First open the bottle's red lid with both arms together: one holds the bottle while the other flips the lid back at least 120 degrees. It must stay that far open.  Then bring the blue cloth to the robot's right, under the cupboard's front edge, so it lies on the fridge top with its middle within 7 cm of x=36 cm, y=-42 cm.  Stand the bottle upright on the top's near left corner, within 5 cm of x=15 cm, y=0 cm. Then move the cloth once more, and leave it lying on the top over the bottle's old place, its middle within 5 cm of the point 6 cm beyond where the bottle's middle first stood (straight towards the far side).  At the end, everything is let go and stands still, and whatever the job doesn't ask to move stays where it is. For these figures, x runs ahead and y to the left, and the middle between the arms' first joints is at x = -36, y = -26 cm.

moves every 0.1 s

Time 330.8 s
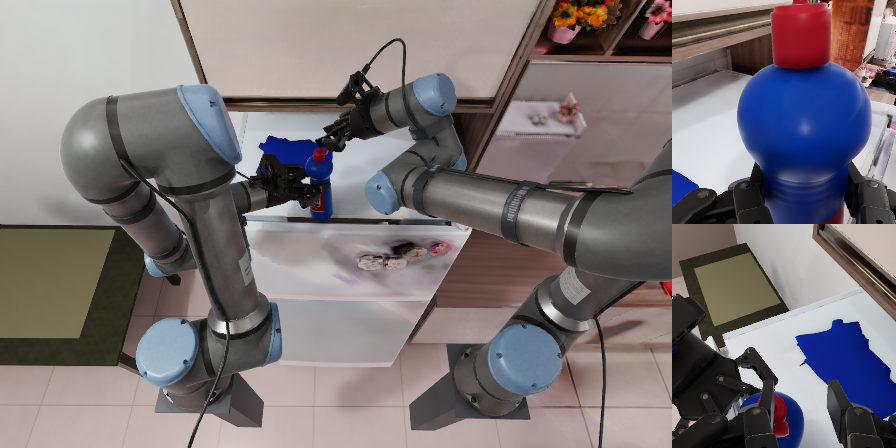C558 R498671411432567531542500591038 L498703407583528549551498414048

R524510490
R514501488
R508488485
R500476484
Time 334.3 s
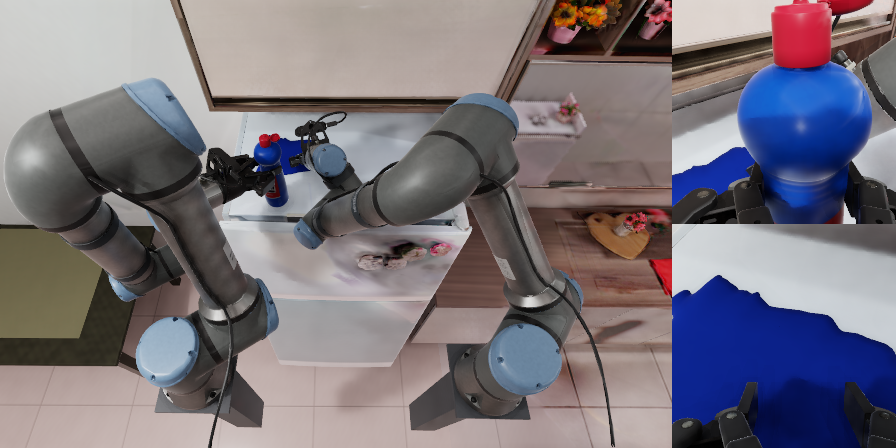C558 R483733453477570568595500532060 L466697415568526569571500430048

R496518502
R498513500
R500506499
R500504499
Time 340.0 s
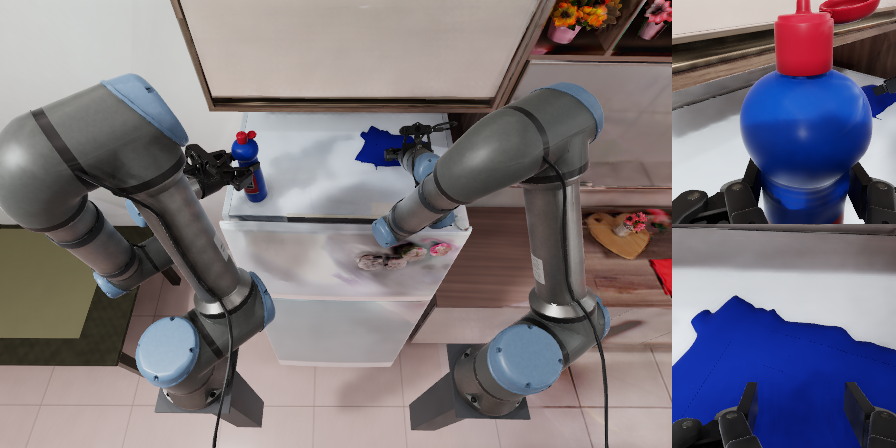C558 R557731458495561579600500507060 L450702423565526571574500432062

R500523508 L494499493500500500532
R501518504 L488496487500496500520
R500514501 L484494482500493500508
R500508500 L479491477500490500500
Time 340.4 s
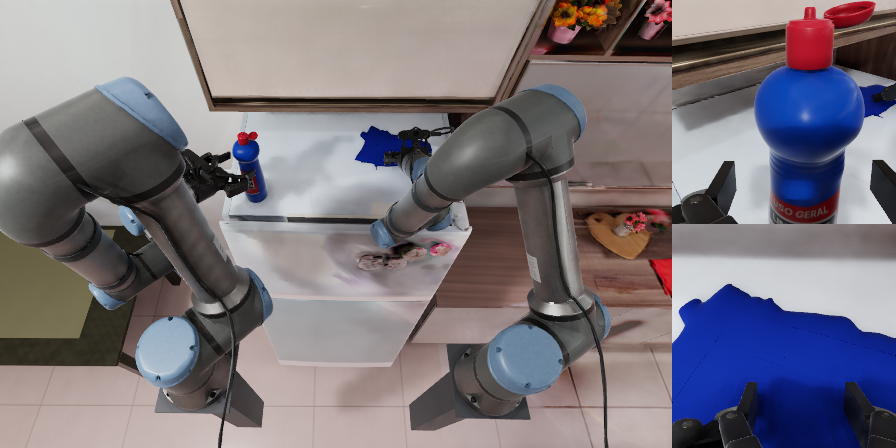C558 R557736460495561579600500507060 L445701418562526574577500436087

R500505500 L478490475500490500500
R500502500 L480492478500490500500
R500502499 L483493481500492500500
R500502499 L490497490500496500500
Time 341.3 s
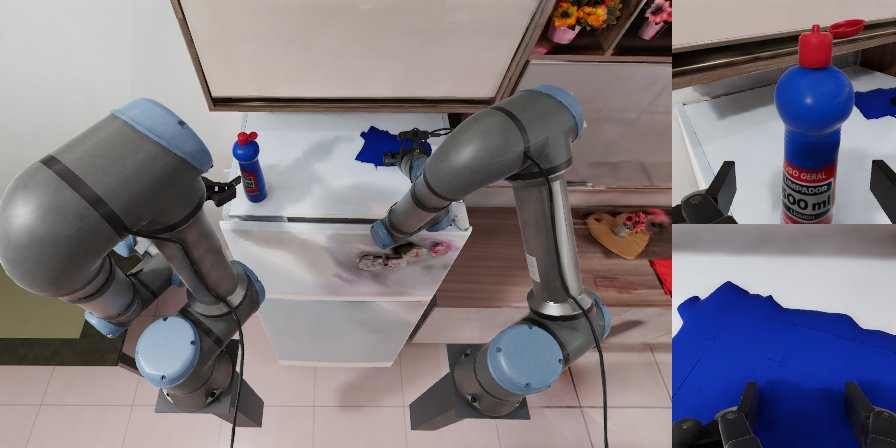C558 R557737460495561579600500506060 L438697410553526581584500446087

R483501485
R469501473498501500500
R462501467
R454502460497502500500
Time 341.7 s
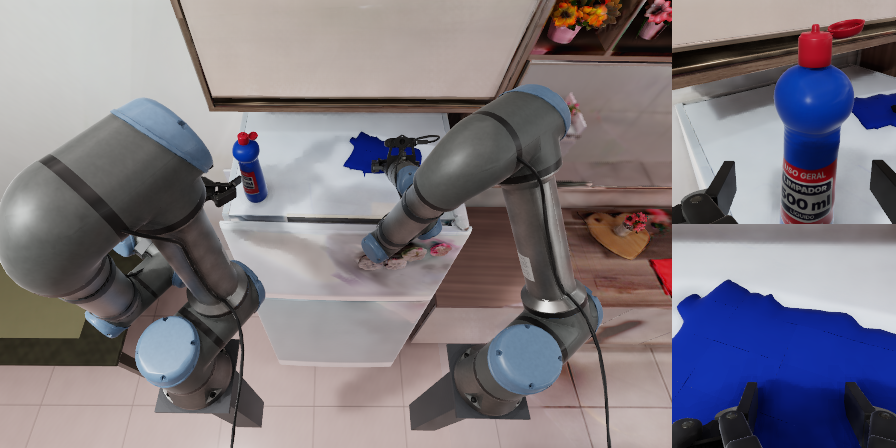C558 R546737451496562578600500505060 L438697410553526581584500446087

R451502459498502500500
R449502457498502500500
R450502456498502499500
R450502456498502499500
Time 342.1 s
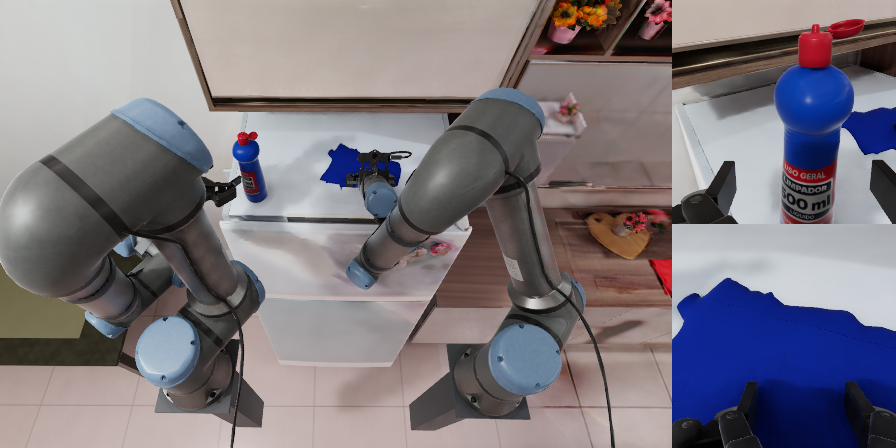C558 R527737436498564577600500502060 L438697410553526581584500446087

R449502456497502500500
R449502456497502500500
R450502456497502500500
R455502460
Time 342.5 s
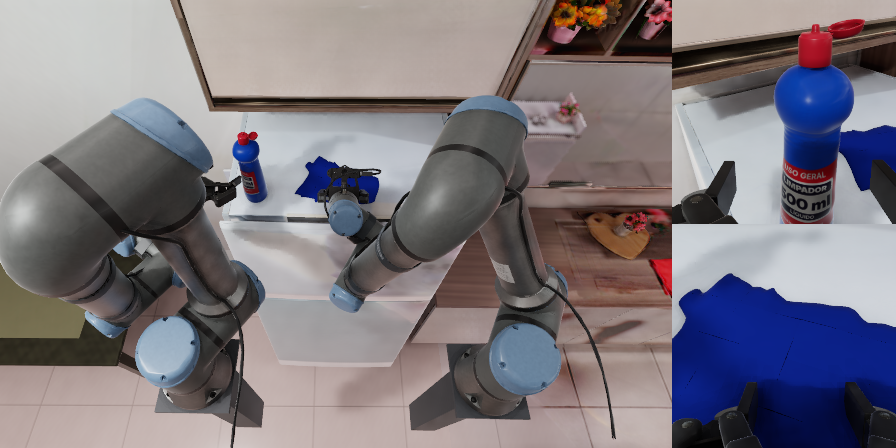C558 R508737421501566575600500499060 L438697410553526581584500446087

R459502464498501500500
R469502473
R476502479
R489502490
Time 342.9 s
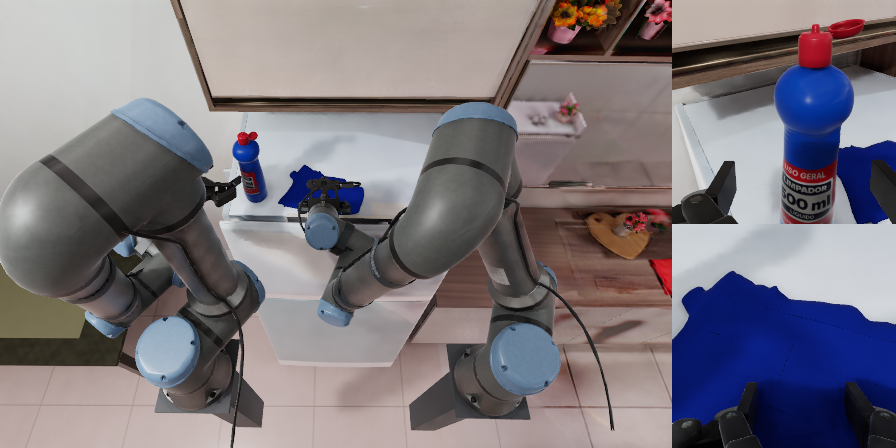C558 R497737413501566575600500498060 L438697410553526581584500446087

R495502494
R500502499
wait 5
R501488493
R502475488
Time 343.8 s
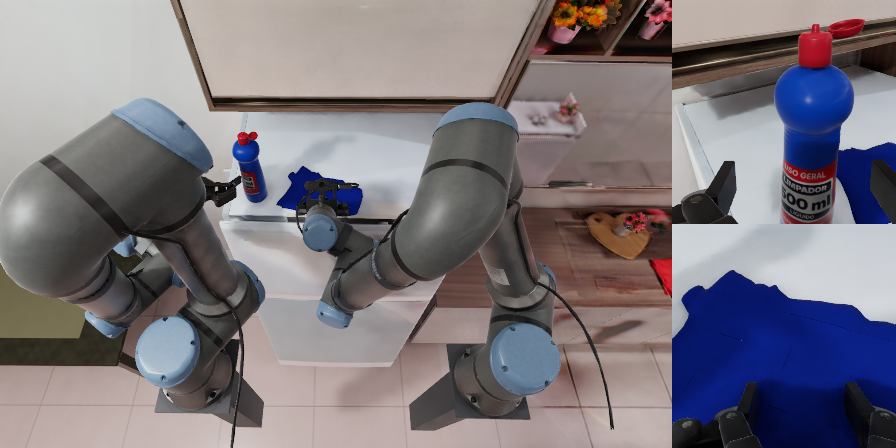C558 R497735411501567574600500498060 L438697410553526581584500446087

R511454481497501500500
R519445480496501500500
R520450482496501501500
R515464487497500501500
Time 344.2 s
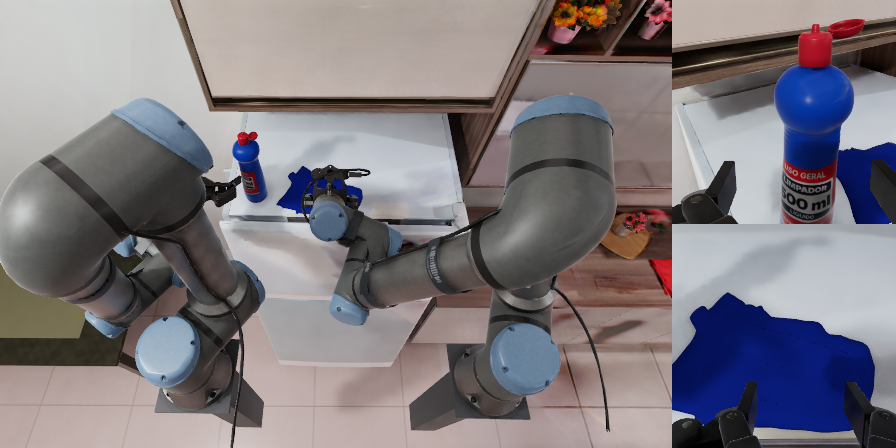C558 R503718404502570571600499498060 L438697410553526581584500446087

R508483494
R503492497
hold
hold
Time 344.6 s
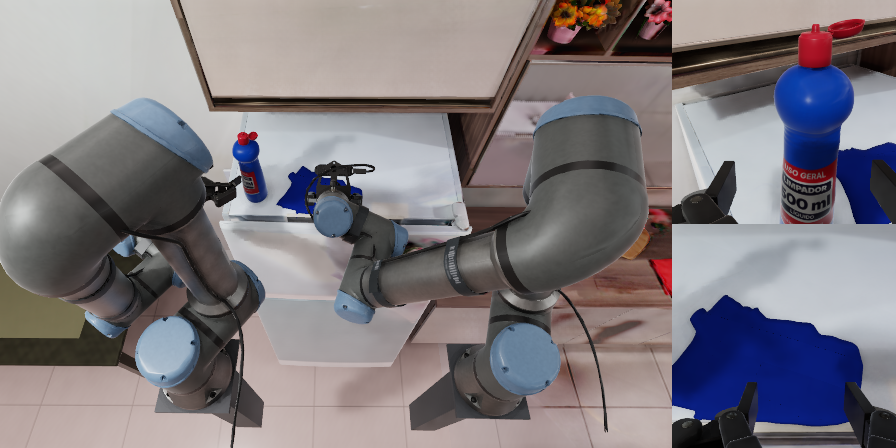C558 R504715403502571570600500498060 L438697410553526581584500446087

hold
hold
hold
hold
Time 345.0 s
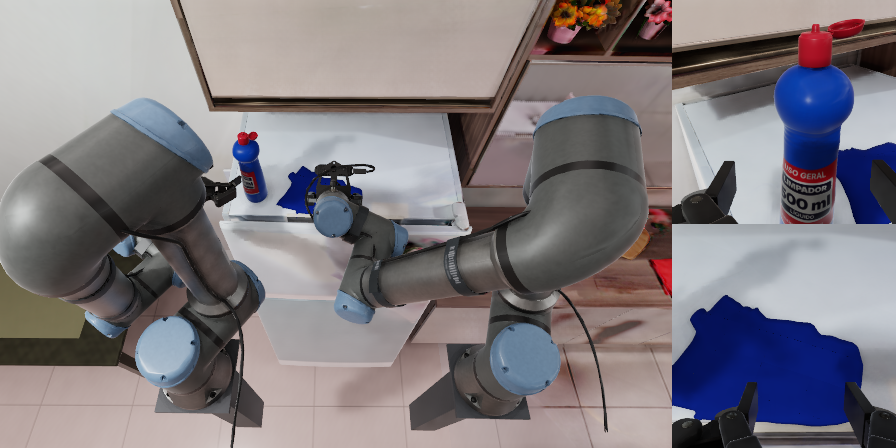C558 R504715403502571570600500498060 L438697410553526581584500446087

hold
hold
hold
hold
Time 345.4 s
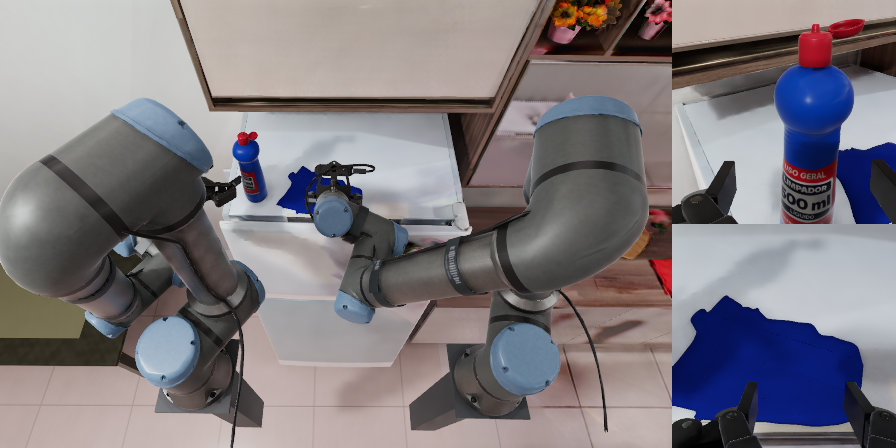C558 R504715403502571570600500498060 L438697410553526581584500446087

hold
hold
hold
hold
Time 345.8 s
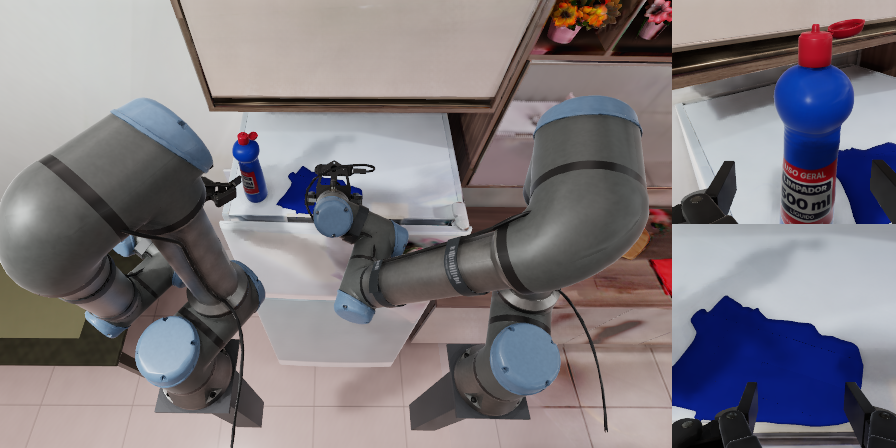C558 R504715403502571570600500498060 L438697410553526581584500446087

done
